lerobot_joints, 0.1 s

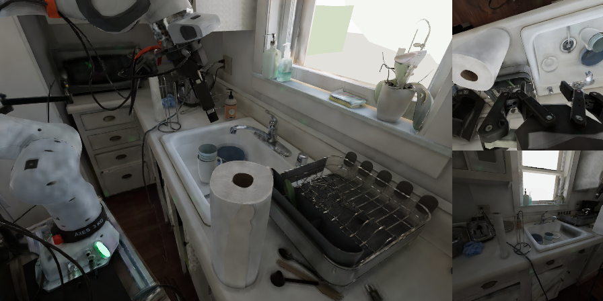R joints -21 -49 -8 -145 -9 116 7, 322 -206 343, 28 -18 -94, 52 85 -1, 69. Camera -6 -593 559, 59 60 -54, 72 -70 1
{"j1.pos": -20.8, "j2.pos": -49.1, "j3.pos": -8.5, "j4.pos": -144.8, "j5.pos": -8.9, "j6.pos": 115.7, "j7.pos": 7.4, "grip.pos": 82}

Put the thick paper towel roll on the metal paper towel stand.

{"j1.pos": -28.1, "j2.pos": -47.7, "j3.pos": -11.5, "j4.pos": -144.7, "j5.pos": -13.0, "j6.pos": 120.5, "j7.pos": 11.7, "grip.pos": 82}
